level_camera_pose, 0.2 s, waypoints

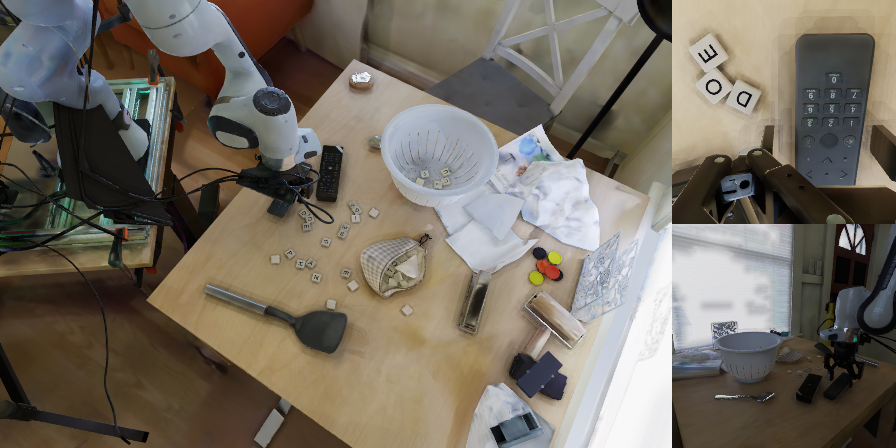R -127 1017 602, 0 100 0, -92 0 40, 72. Camera 1034, 0 89 45, 100 1 0
R468754401500600500408500540072

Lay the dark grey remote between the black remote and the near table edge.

R468752401500600500408500540072
